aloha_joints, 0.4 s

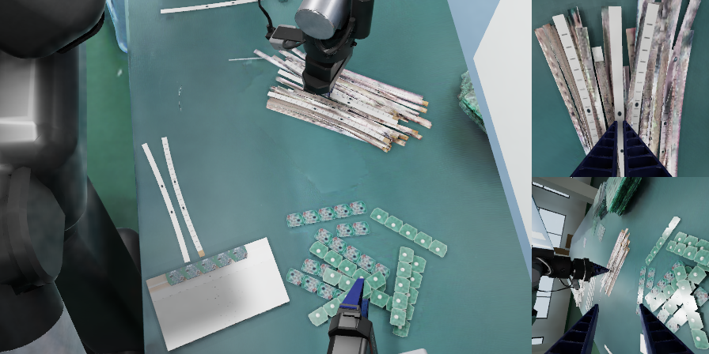R joints -18 -37 -11 -74 -104 81 -106, 411 -217 174, 41 85 -34, 17 -43 -89, 45. L joints -49 37 -39 -71 50 83 -85, 442 218 34, 3 4 -100, 60 80 6, 8. Camera 238 -471 1138, 5 43 -90, 99 -12 0
[-0.857, 0.643, -0.676, -1.239, 0.865, 1.442, -1.490, 0.08, -0.310, -0.648, -0.188, -1.288, -1.808, 1.414, -1.848, 0.44]

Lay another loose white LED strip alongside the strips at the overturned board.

[-0.826, 0.667, -0.682, -1.342, 0.866, 1.472, -1.511, 0.00, -0.310, -0.648, -0.188, -1.288, -1.808, 1.414, -1.848, 0.45]
